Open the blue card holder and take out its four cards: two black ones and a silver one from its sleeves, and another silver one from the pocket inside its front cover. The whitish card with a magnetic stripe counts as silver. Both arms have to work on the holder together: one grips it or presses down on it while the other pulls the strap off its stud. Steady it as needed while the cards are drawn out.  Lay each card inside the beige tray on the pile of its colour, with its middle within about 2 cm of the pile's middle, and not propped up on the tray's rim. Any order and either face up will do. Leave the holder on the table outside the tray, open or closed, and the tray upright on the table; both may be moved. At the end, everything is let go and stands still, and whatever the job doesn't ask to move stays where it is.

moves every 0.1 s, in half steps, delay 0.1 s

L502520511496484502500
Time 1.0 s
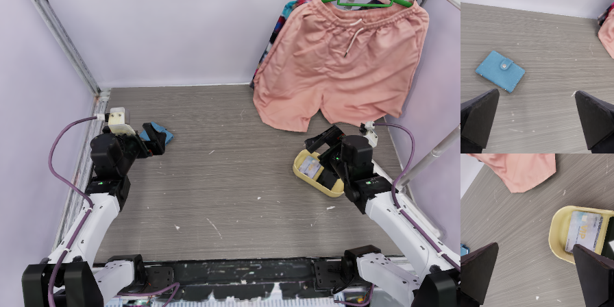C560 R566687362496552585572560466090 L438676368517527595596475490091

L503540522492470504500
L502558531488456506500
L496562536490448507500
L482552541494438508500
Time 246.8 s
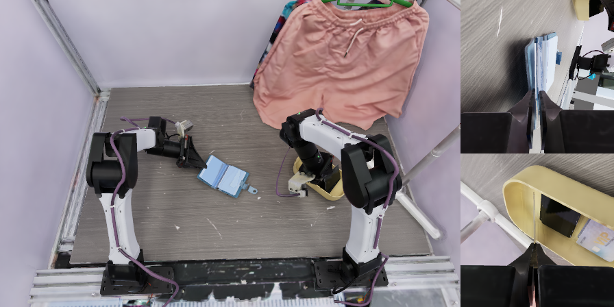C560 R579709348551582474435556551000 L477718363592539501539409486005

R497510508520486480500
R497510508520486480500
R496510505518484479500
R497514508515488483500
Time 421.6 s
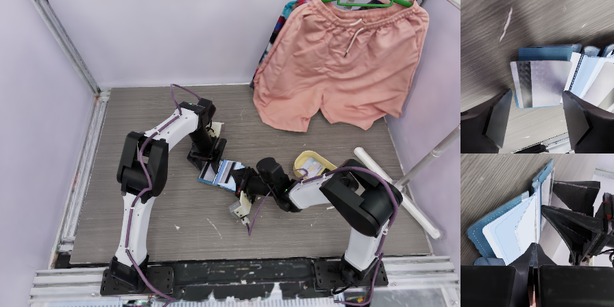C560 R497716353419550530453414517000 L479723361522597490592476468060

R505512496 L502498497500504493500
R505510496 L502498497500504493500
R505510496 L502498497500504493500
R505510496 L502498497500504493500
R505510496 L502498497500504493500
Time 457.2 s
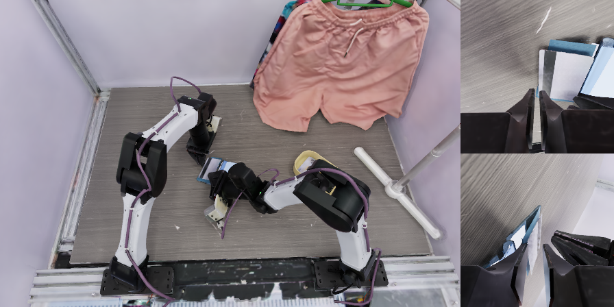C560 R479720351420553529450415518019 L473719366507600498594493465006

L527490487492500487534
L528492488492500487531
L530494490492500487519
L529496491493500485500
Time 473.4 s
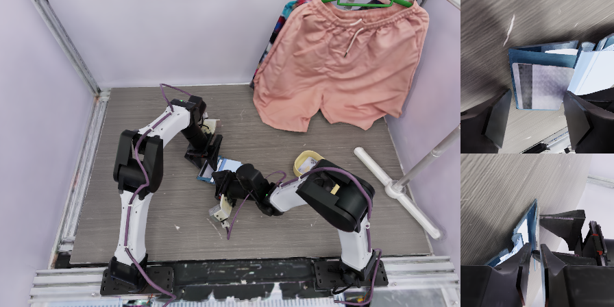C560 R482718351417547530456412517013 L479722363536592486587462469061

R482510511
R484512508
R487512508
R488510506
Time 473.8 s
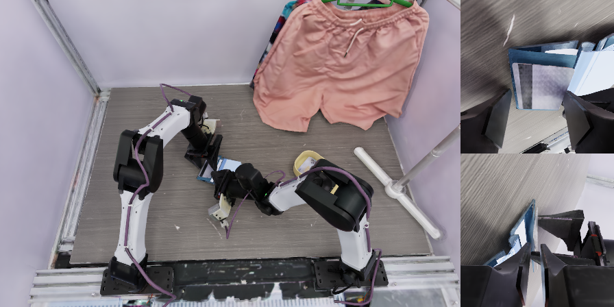C560 R482718351417546530457411516013 L479722363536592486587462469061

R488512506
R489510505
R493504502
R494498501
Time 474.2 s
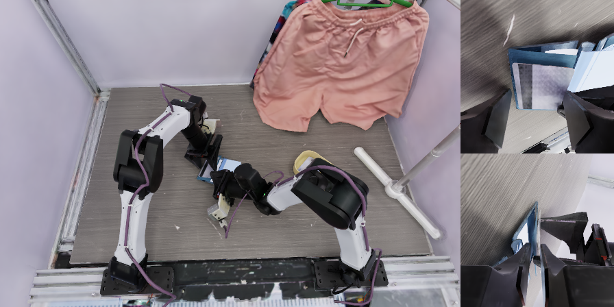C560 R481719352417546530457411516013 L479722363536592486587462469061

hold
hold
hold
R503502502
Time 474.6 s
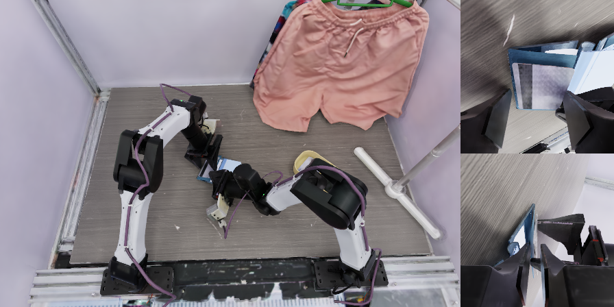C560 R480719352416545530458411516013 L479722363536592486587462469061

R503502502
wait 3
R499504502
R499506502
R499506502500500500488
R499502502500500500488
R497498500502500501494
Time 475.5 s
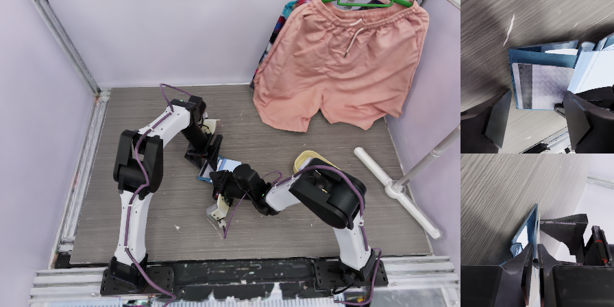C560 R480719352416545531458411516004 L479722363536592486587461469061

R500504500
R501504498
R501504498
R501504498
R501504498
hold
R501504498
R501504498
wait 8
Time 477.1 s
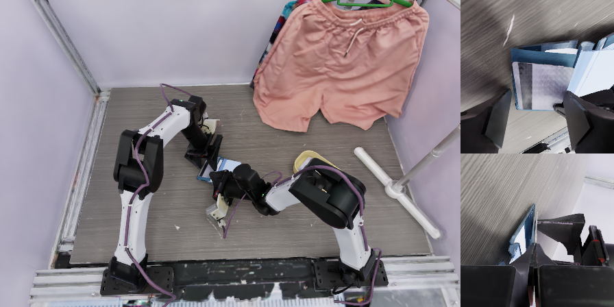C560 R479719352416545531458410515000 L479722363536592486587461469061

L498500499500500503514
L498500499500500503509
L497500500500500503507
L492504501
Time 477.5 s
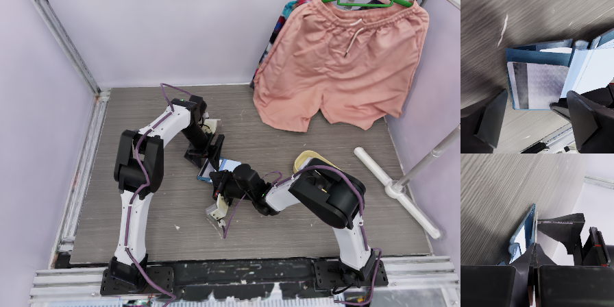C560 R479719352416544531458410515000 L479721363537592485586460469071

L492504501
L492504501
L488492503
L484478505
L480464507
L477452511
L481454513504500501460
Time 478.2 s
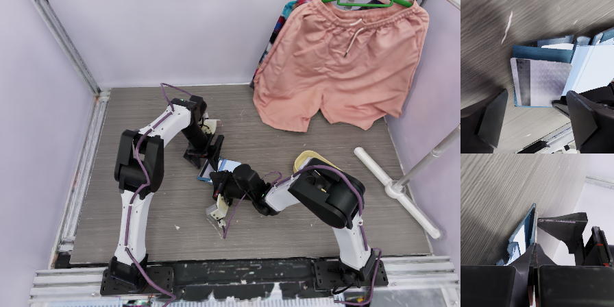C560 R479720352416545531458411515000 L478721362535592484587462469070

L484456515507500500460
L484464515508500499460
L485466517510500500467
L487466518511500498472
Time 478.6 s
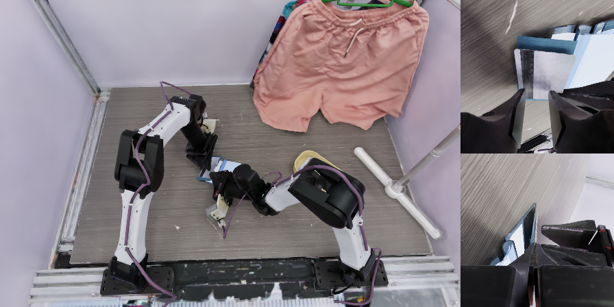C560 R479720352416545531458411515000 L477720362532593483588464469020

L485468517510498500488
L485468517510498500500
L485468517510498500500
L480472503512498501500
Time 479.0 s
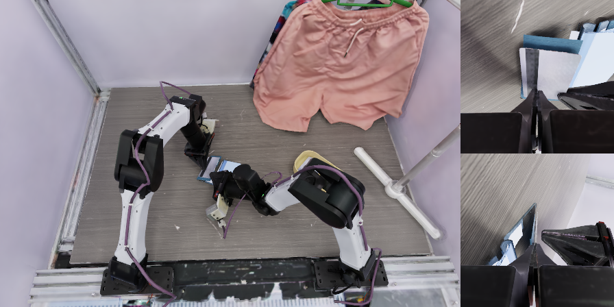C560 R479720352416545531458411515000 L476720362531594483588466469000

L476476492512498501500
L473478483510498500500
L479466495514498498500
L484468498514500498500
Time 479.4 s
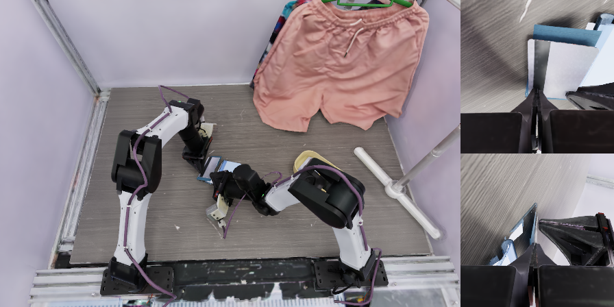C560 R480720352416545531458411516000 L473722359528594483589467469000

L486468499514500498500
L484470495511500498500
L482472491510500500500
L481474489508500499500
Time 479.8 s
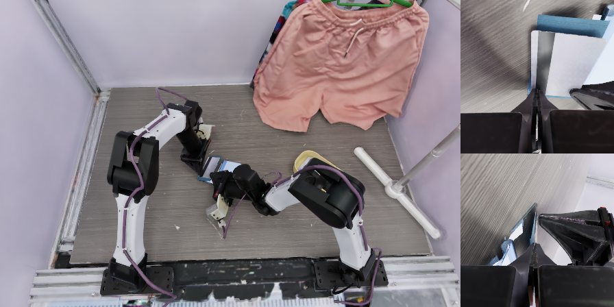C560 R480720352416545531458411516000 L472723358529595485589468468000

L481474486507500500500
L482474487507500500500
L486474492
L488472493
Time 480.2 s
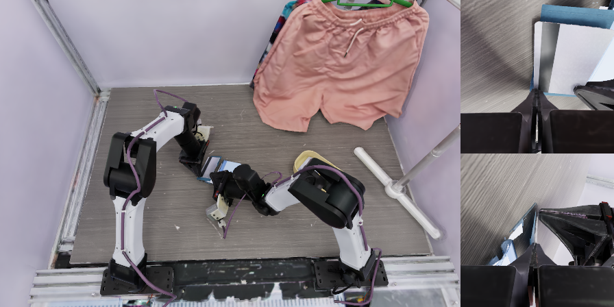C560 R480720352416545531458411516000 L471723357528595487589469468000

L488472493
L488472493
L488472493
L491472496
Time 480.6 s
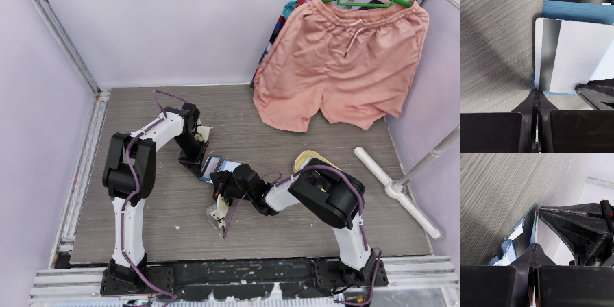C560 R480720352416545531458411516000 L470723356528595487590470468000

L496472505
L501476513508500496500
L503484512505500496500
L503494510
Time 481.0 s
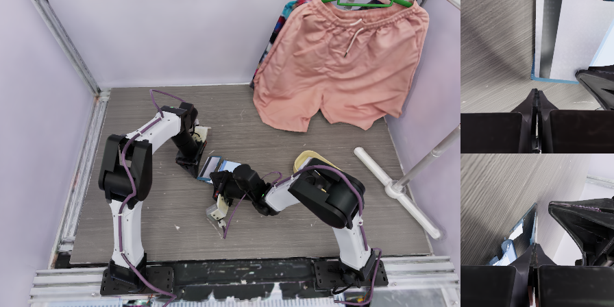C560 R480720352416545531458411516000 L469720355527595487590470467000

L504500508
L506500509
L506500509
L507502508
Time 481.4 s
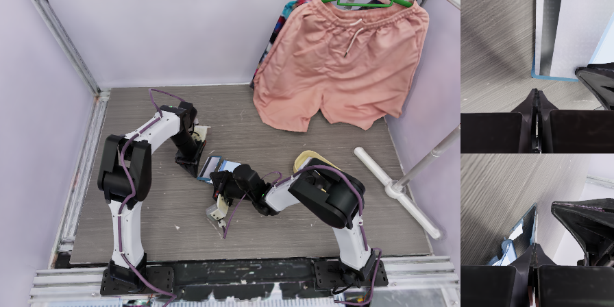C560 R480720352416545531458411515000 L469719355527595488590470467000

L505504504
L504506501
L504506498
L504508498
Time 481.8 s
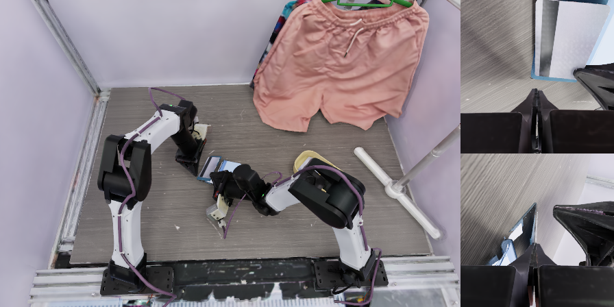C560 R480720352416545531458411515000 L469719356528595489590470467000

L502508497
L502508497
L501506498
hold
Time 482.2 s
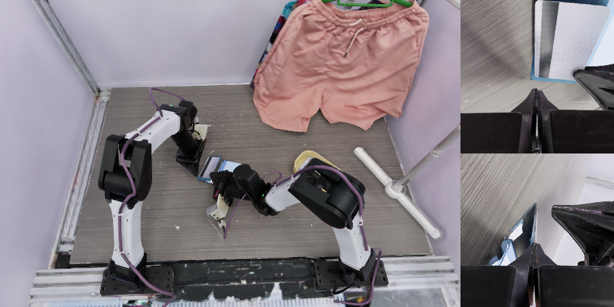C560 R480720352416545531458411515000 L469719356528595488589470467000

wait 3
L503508500
L503514500
L503514500
L504520498
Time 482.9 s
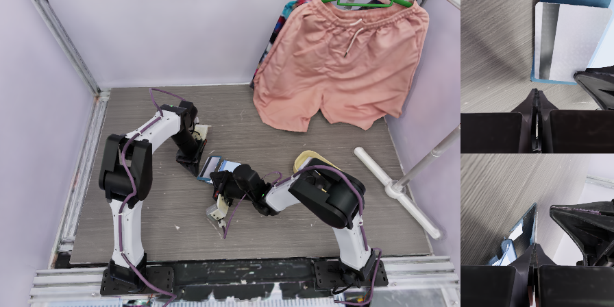C560 R480720352416545531458411515000 L469720356528595488589469467000

L505522494
L505522494
L503526490
L501530488
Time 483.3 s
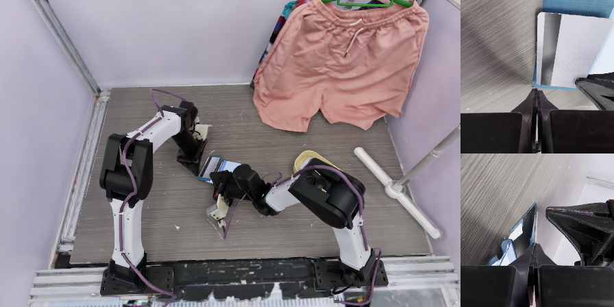C560 R480720352416545531458411515000 L470721357529595490589469467000

L501528486
L501522486
L499516487
L499514487
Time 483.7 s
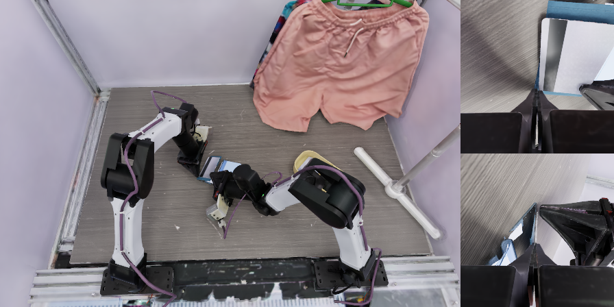C560 R480720352416545531458411515000 L470723357529595489589469467000

L499512487
L499510487
L499510487
L498510489
L498510489
L498510489
L498510489
L498510489
L497510488
L497510488
R504496498 L498510489
R510494497 L498510489
R512492497 L498510489
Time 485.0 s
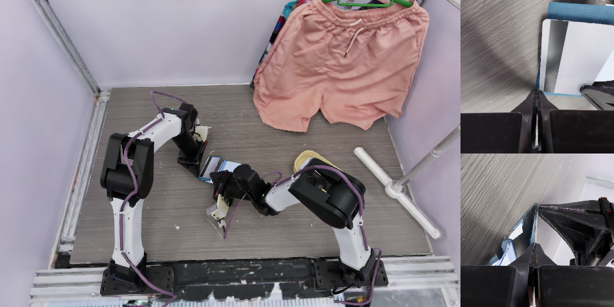C560 R480720352416545531457411516000 L470724357529595490589469467000

R514488495 L498510489
R514486498 L497510488
R513486499 L498510489
R508486503 L498510489
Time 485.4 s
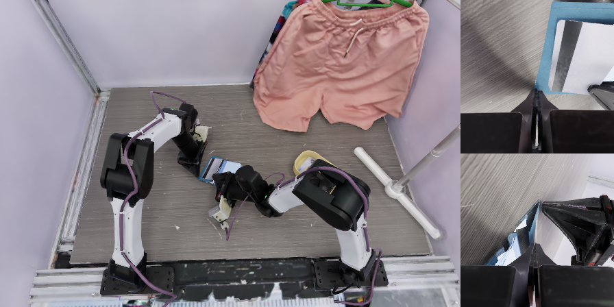C560 R482719351417547531456412516000 L470724357530595490589469467000

R502486504 L498510489
R499488504 L498510489
R499488504 L498510489
R498488506 L498510489
R498488506 L498510489
R495488504501498506500 L498510489
R495488504 L498510489
R495488504 L498510489
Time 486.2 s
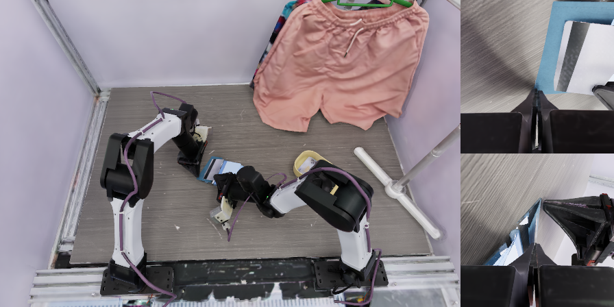C560 R483719350417547531456412517000 L470724357530595490589469467000

R495488504 L498510489
R495488504 L498510489
R495490504 L498510489
R495490504 L498510489
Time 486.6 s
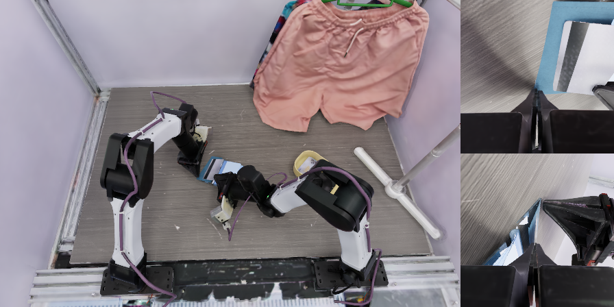C560 R483719350417547530456412517000 L470724357530595490589469467000

R508484499 L498510489
R522476494 L498510489
R534472488 L498510489
R538472486 L498510489
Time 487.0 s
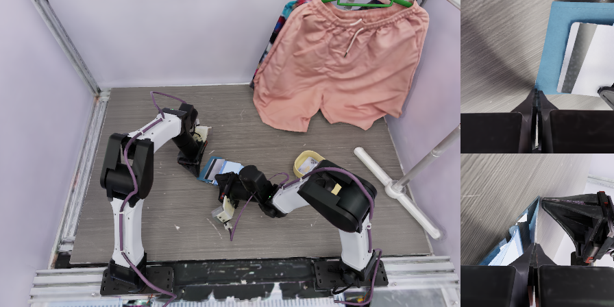C560 R484718350417546530457411517000 L470724357530595490589469467000

R538474486 L498510489
R537476487 L498510489
R527490490 L498510489
R527502487495502489500 L498510489
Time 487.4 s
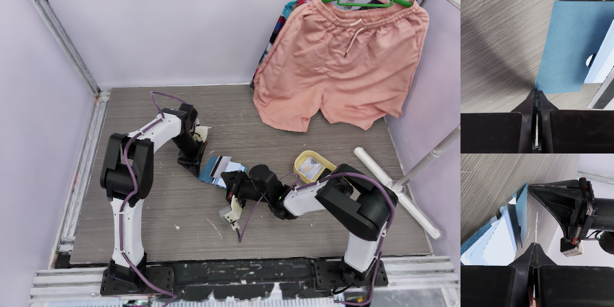C560 R490710348415542532461409515000 L470724357530595490589469467000

R526506485492506484500 L498510489
R532502484489510477500 L497510490
R538502486486514475500 L498510489
R534524488486514475500 L498510489
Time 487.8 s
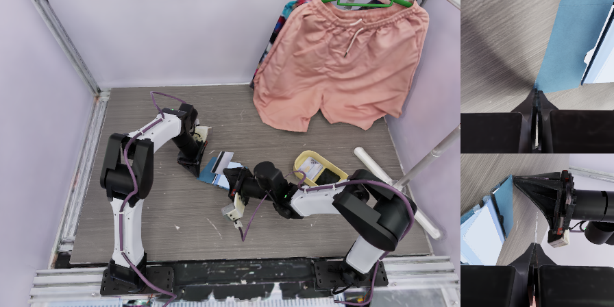C560 R492702348415540533462408513000 L470724357530595490589469468000

R525544489486510475500 L497510490
R516554492487508478500 L497510490
R515550493487508481500 L498510489
R511542495489506485500 L497510490
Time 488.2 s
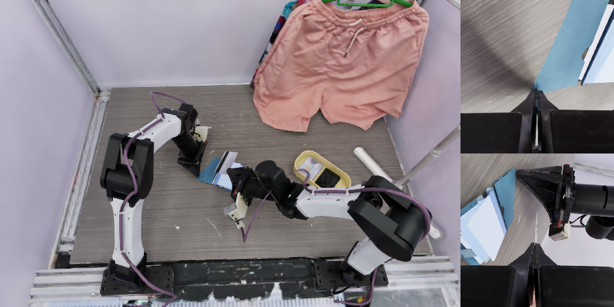C560 R495701347418545535458411516000 L470724357530595490589469468000

R508538496491506486500 L497510490
R505530496493504490500 L497510490
R503524500493504492500 L497510490
R502518501495502496500 L497510490
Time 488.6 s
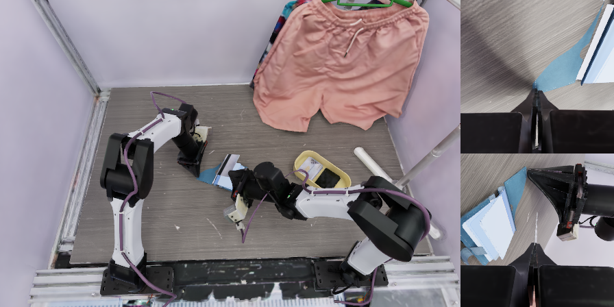C560 R496704346420549535455413519000 L470724357530595490589469468000

R502514501 L497510490
R500506500 L497510490
L497510490
L497510490
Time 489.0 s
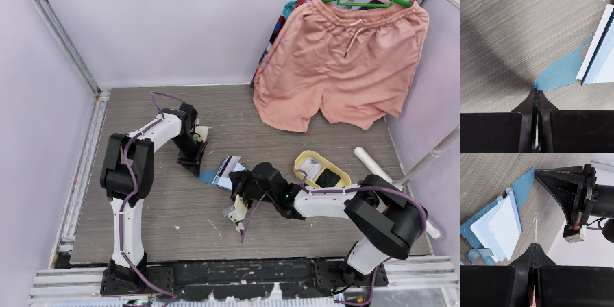C560 R496706346422552535453414521000 L470724357530595490589469468000

L497510490
R525484503495504489500 L495494489
R551468505490508480500 L494480491
R561460508488510476500 L494474491
R576444508487512473500 L493460492
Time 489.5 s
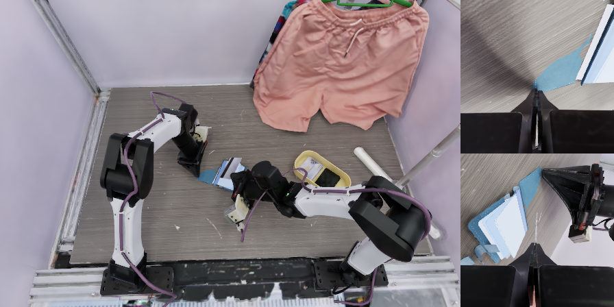C560 R498706346425556534449417525000 L470724357530595490589469468000

R585454505485514467500 L491448496
R584478497483510463500 L492442497
R598478492479512457500 L482426501514498508540
R609472490475512452500 L471412499524496515540
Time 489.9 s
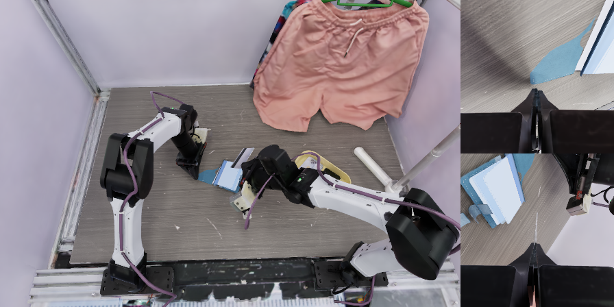C560 R507696349433565536444424534000 L469722354528595485590468469003

R610478492472512450500 L457400491532496521540
R603486491471512452500 L449394488535494526540
R597506482468510452500 L446402485534492528540
R595520478464508451500 L444412481532492531535
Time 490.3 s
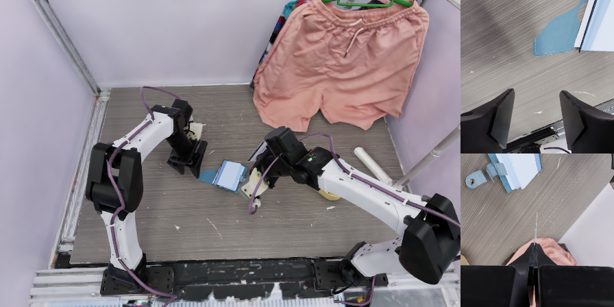C560 R519688352449579534436438545000 L464711352522597496592478467065

R594526480462508450500 L444418479532492531513
R593522481462508450500 L442418477531490532507
R591516480463508453500 L455436487524492525500
R591512480463508453500 L468454496517494517500
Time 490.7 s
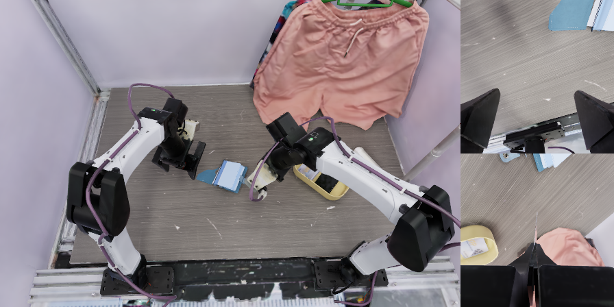C560 R529689353467591525430459558000 L458701348511599509594492468088

R593510479463508453500 L479474502511496513500
R594508477461506452500 L483484500506496509500
R597518472458502452500 L487482501506496509500
R603528471457498454500 L489482502505498506500
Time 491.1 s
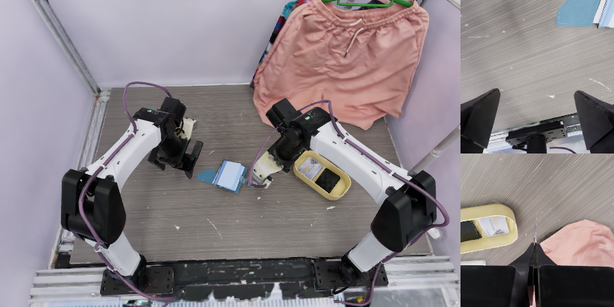C560 R538688355484598514429479567000 L457699348508599513595497469088

R602534468458496456500 L490482503506498505500
R592530469460494460500 L495482504506500502500
R577522470465492467500 L496482505506500502500
R556510471473490475500 L499488504
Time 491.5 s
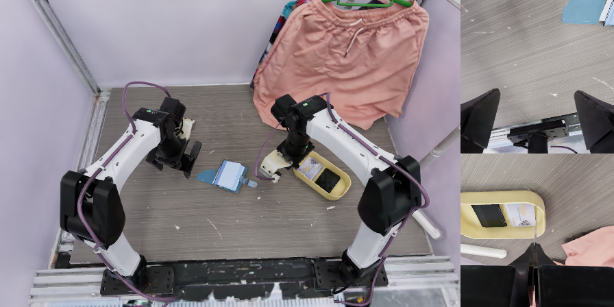C560 R550693355501600499429502570000 L455697347505599514595500469088

R548508471475492479500 L501494506
R545504473477492481500 L504496508
R545506476477492481500 L504496508
R545508476477494481500 L505498506
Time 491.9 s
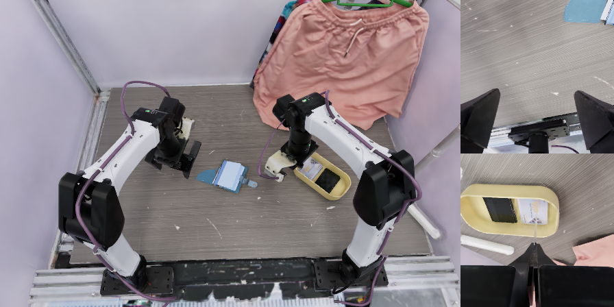C560 R554695355508599493429511569000 L455696347504599515595501469088

R543506475477494481500 L502500504
R542504474477494483500
R541504475477492483500
R537502473479492485500
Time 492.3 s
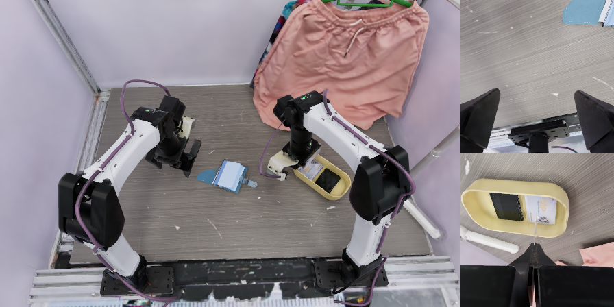C560 R557696355514598489430518569000 L455696348504599515595501469088

R532500474481494489500
R525498473483494490500
R523496475484494491500
R522496474486494492500
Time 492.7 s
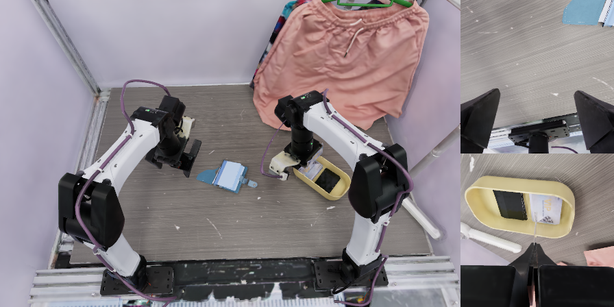C560 R559697355516598487430521568000 L455696348504599515595501469088

R522496474486494492500
R521496475485494494500
R515498479488496493500
R512500484491498496500
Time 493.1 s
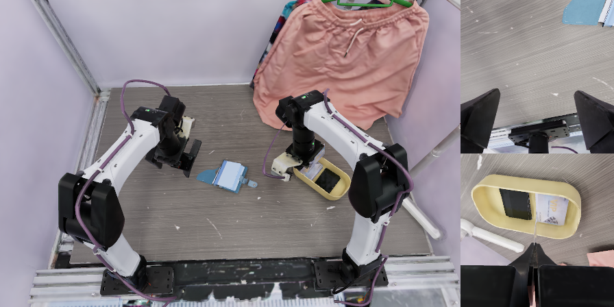C560 R561696353518597483429525566000 L455696348504599515595501469088

R504500491
hold
hold
hold
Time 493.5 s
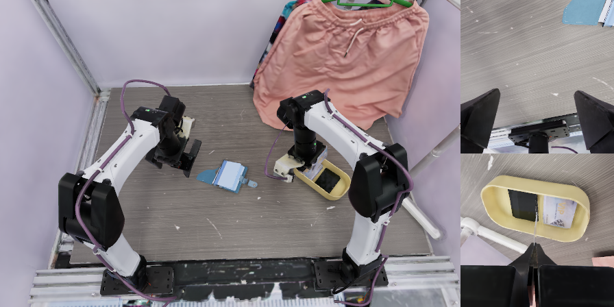C560 R562696351520596480429528565000 L455696348504599515595501469088

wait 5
R498518503496498495500
R494536505491498488500
R494550508487496483500
R493552510486496482500
R491530508492496487500
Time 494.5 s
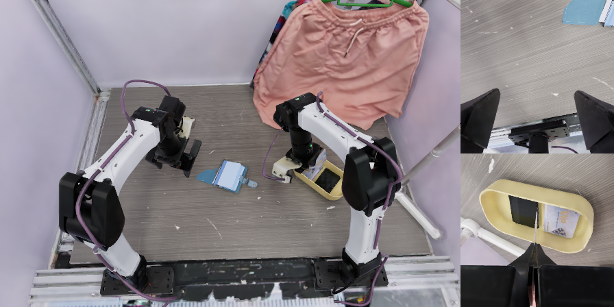C560 R562702351525593474430536561000 L455696348504599515595501469088

R491518508497498490500
R494512505499500492500
R495506504500500493500
R496510502499502492500
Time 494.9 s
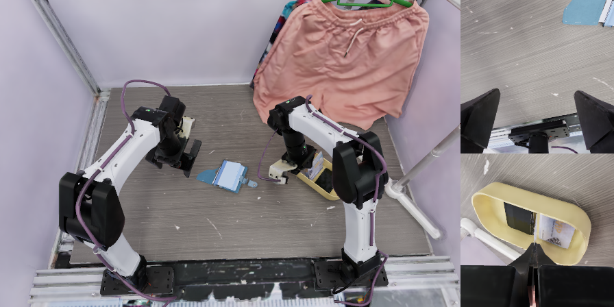C560 R562707352530591470431542558000 L455696348504599515595501469088

R496508502500500493500
R496508502500502493500
R496510502498500493500
R493512502498500493500
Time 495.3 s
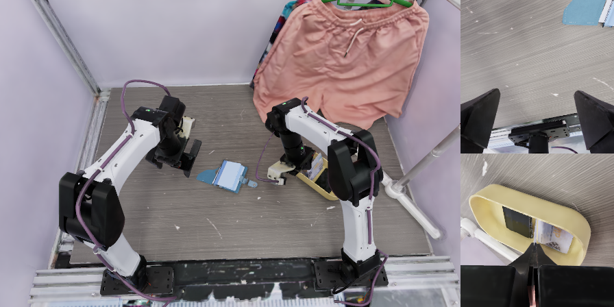C560 R562710353533589469432545558000 L455696348504599515595501469088

R493512502498500493500
R496506499500500493500
hold
R497494500
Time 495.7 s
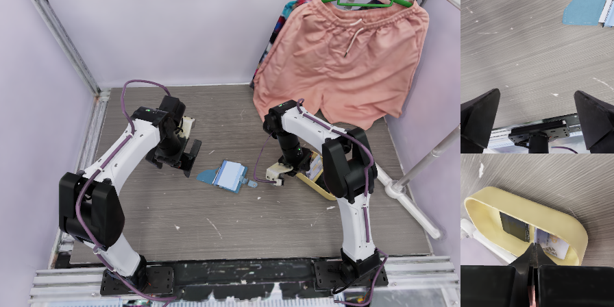C560 R561712353535588467433548557000 L455696348504599515595501469088

R497494500
R497494500
R497496500
R497496500
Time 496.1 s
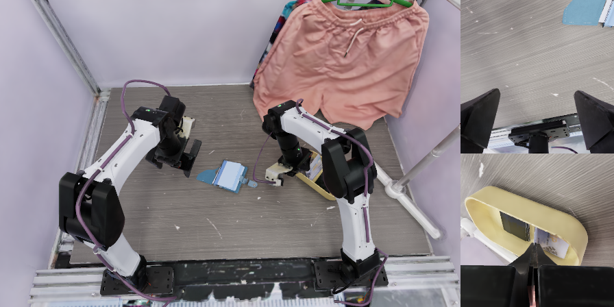C560 R561712353536588468433548557000 L455696348504599515595501469088

hold
hold
hold
hold
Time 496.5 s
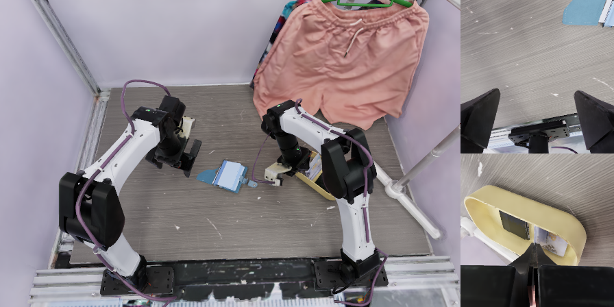C560 R561712353536588468434548558000 L455696348504599515595501469088

R501500498497500500514
R501500498497500500514
R501500498497500500513
hold
hold
